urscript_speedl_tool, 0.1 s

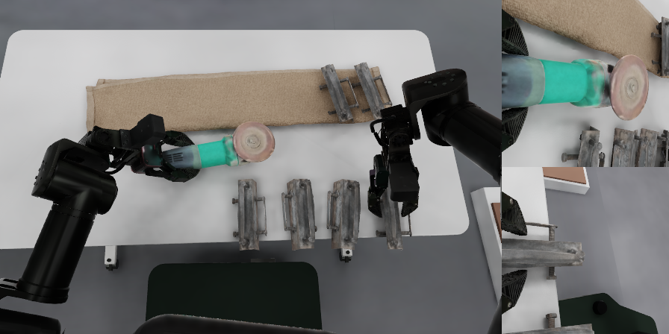R 373 828 157, 25 81 -53, -96 30 1, 44. L -98 836 292, 70 69 16, 22 0 -98, 59. Camera 858, 4 95 31, 100 -4 0

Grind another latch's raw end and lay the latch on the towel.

speedl(in_tool([0.001, 0.004, 0.025, 0.00, 0.00, 0.00]), a=5) # right
rq_move(134) # right
speedl(in_tool([0.000, 0.000, 0.000, 0.00, 0.00, 0.00]), a=5) # left
rq_move(207) # left
